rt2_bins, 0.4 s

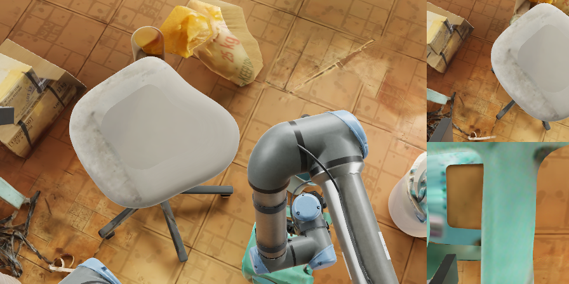R 365 -351 367, -6 -16 -99, -27 -95 17, 88. L 377 343 1229, 46 0 -89, -2 -100 -1, 88. Camera 11 -70 2052, 37 2 -93, 4 -100 0

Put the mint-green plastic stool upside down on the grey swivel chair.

0 128 129 118 128 126 123 0 128 128 128 128 128 128 0
